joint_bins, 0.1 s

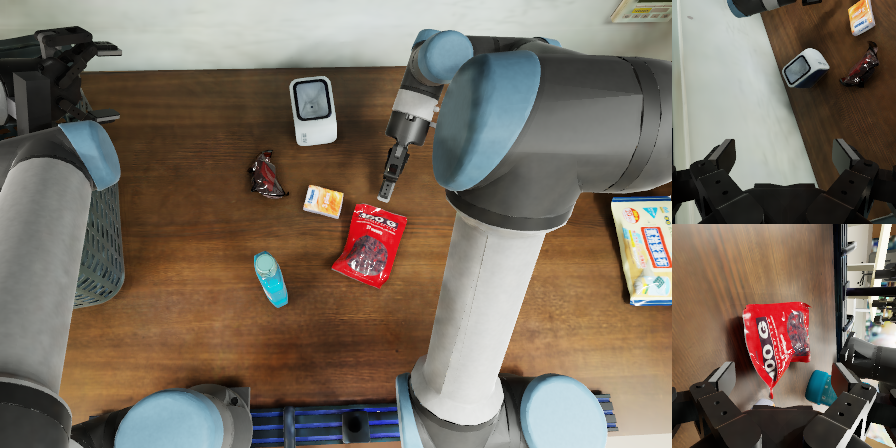R joints -183 -56 97 -75 -74 100, 406 -72 71, -78 31 -54, -50 20 84, 85. L joints -164 -96 125 -150 -136 127, 465 341 337, 55 -58 -60, -56 27 -78, 85. Camera 19 57 894, 37 -4 -93, -4 -100 2

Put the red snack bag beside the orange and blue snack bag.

128 128 130 126 128 128 255 128 128 128 128 128 128 255
